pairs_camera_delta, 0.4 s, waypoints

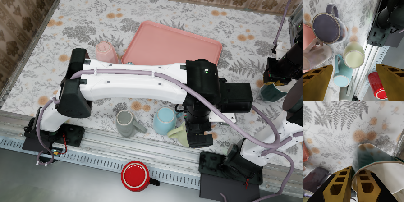R 410 -64 695, -1 43 90, 98 18 -8, 6. L 129 66 588, 15 40 91, 7 91 -41, 93. Camera 701, 0 -41 -91

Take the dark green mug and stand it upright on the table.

R: grip=+40 | L: position x=+0 y=+6 z=+16 rotation rx=-0.1 ry=-0.1 rz=+0.0 grip=+1
